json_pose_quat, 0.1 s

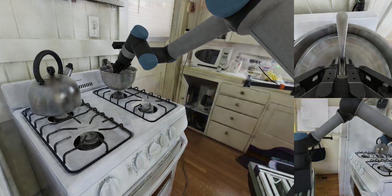R 864 -332 118, 60 -24 -77, -37 -93 0, 11. Camera 406 381 340, 31 -86 -41, -93 -37 6
{"arm": {"position": [0.864, -0.332, 0.118], "rotation": [0.063, 0.922, -0.178, 0.337], "gripper": 0.011}}

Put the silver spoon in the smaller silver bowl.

{"arm": {"position": [0.867, -0.334, 0.115], "rotation": [0.064, 0.922, -0.178, 0.338], "gripper": 0.000}}
